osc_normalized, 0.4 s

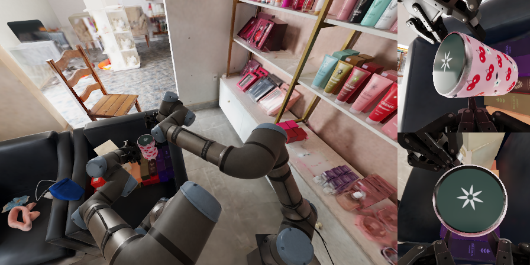R 502 318 246, -18 42 -89, 92 38 0, 57. L 452 414 250, 78 -8 -62, -62 -27 -74, 0. Camera -103 35 945, 70 3 -72, 0 -100 -3

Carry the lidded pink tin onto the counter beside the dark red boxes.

[-0.011, -0.630, 0.115, 0.002, 0.009, -0.205, -0.27, 0.063, -0.600, 0.119, 0.005, -0.002, -0.209, 1.00]
